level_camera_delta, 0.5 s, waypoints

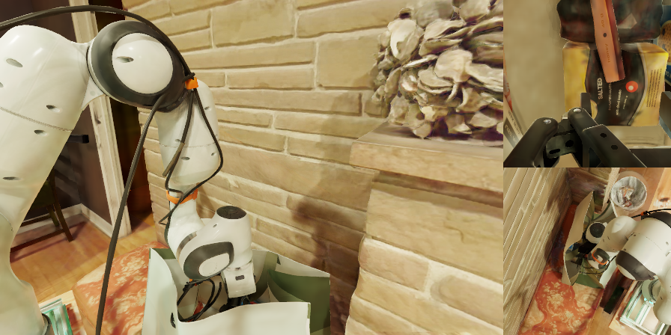R -31 621 522, 4 100 6, 51 -7 86, 58. Camera 923, 0 32 95, 100 0 0

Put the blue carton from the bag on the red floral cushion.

R575560610502502500501
